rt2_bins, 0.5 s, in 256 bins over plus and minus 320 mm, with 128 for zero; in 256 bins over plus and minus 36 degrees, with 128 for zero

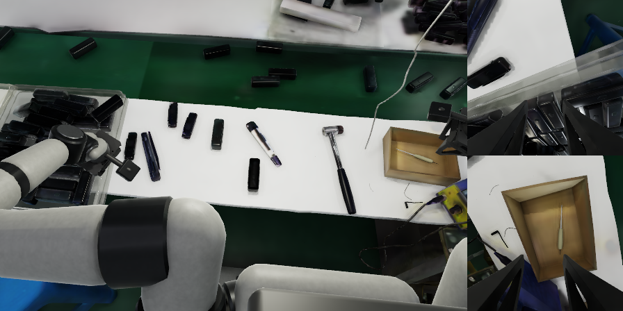R 449 -392 155, 8 19 -98, 95 -33 1, 44. L 334 484 93, 9 21 -97, -92 38 0, 39. Camera 5 99 878, 44 5 -90, 10 -99 0

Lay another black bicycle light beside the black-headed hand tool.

0 128 128 128 128 128 128 127 123 178 127 115 134 201 144
